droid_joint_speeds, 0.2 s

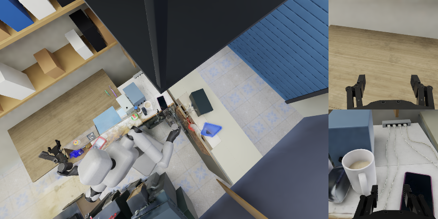R joints -78 -11 58 -103 53 -18 51, -6 -540 128, 88 -35 -31, -37 -93 -2, 40. L joints -11 8 -3 -116 -8 51 -9, 573 237 256, 96 -13 -25, -13 -99 2, 72. Camera -209 -324 1353, 13 -19 -97, -84 -54 -1

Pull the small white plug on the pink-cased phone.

[0.38, 0.01, -0.26, 0.72, -0.07, -0.58, -0.10, 0.51, 0.00, 0.00, 0.00, 0.00, 0.00, 0.00, 0.00, 0.00]
